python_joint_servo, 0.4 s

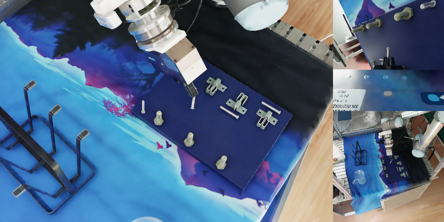R joints -23 -103 129 -94 -56 -19, 338 175 78, -7 64 -77, -21 -76 -61, 4. Camera 704 390 725, -39 -30 -87, -68 73 5
arm.servo_j([-0.406, -1.792, 2.256, -1.633, -0.975, -0.329])
arm.gripper.move(0.004)

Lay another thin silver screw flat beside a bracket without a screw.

arm.servo_j([-0.457, -1.870, 2.321, -1.554, -1.035, -1.271])
arm.gripper.move(0.000)
